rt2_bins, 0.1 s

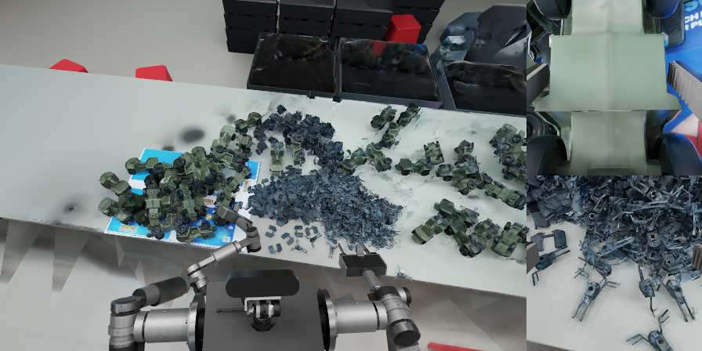R 315 -400 183, 80 0 -60, 0 -100 0, 92. L 573 167 58, 66 46 -60, -10 -73 -67, 74. Camera -105 9 1384, 55 -3 -83, -4 -100 1

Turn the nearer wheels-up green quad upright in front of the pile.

0 128 128 128 128 128 128 0 128 128 134 128 128 128 165
